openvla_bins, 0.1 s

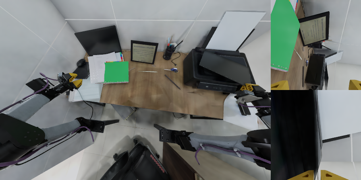R 648 -26 441, -4 -88 47, 7 -48 -88, 2. L -396 -83 521, 67 -64 37, 3 -47 -88, 50. Camera 628, -6 -34 -94

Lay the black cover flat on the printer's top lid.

128 128 130 128 128 128 0 128 128 128 128 128 128 136
